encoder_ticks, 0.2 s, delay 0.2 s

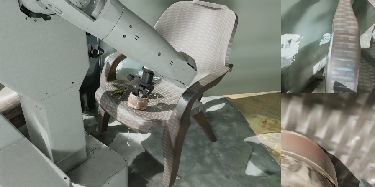R joints -45 -30 78 80 16 -35 81, 463 -59 83, -33 3 -94, 92 22 -31, 50. L joints -31 3 4 -126 4 25 0, 448 255 272, 94 2 -33, 2 -100 0, 89. Camera -414 -837 808, 64 57 -51, 67 -75 0
1538,1708,2937,2958,2235,1645,2975,50,1699,2082,2092,610,2097,2336,2051,89

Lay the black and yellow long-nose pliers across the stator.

1500,1696,2934,2996,2237,1620,3024,52,1699,2082,2092,610,2097,2336,2051,89
